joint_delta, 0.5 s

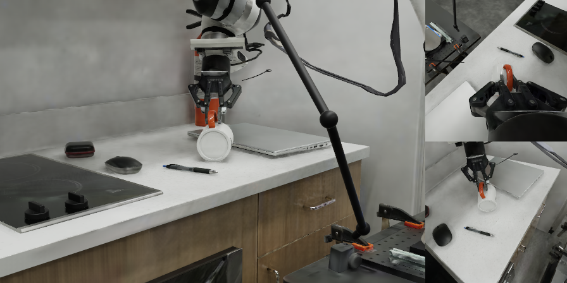R joints -3 30 2 -90 24 94 41, 580 101 100, -38 44 -82, 76 65 0, 22. Camera -412 1067 316, 70 -68 -20, -70 -72 0

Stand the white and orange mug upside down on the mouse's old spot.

R599316486257338766621501
